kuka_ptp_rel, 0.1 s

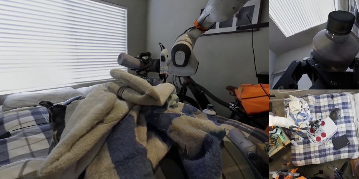R joints -37 26 3 -109 143 127 135, 713 -372 420, 100 -10 3, 6 35 -94, 65. Camera 439 432 479, 30 -92 -24, -95 -31 1

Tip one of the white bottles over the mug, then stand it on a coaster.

PTP_REL {A1 0.07, A2 -0.07, A3 -0.09, A4 -0.10, A5 0.03, A6 -0.04, A7 -0.10}
GRIP(25.3)
